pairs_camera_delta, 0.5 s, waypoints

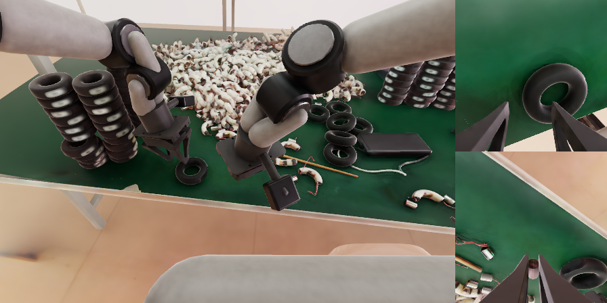R 31 41 447, -9 53 84, -88 35 -32, 9. L -112 13 501, 23 73 65, 90 10 -42, 40. Base. Camera 407, 0 -69 -72

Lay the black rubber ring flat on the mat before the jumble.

R: position x=+0 y=+0 z=+0 rotation rx=+0.0 ry=+0.1 rz=+0.0 grip=-9 | L: position x=+0 y=+13 z=+6 rotation rx=-0.6 ry=-0.3 rz=+0.2 grip=-1 | base forward=+0 left=+0 turn_left=+0.0
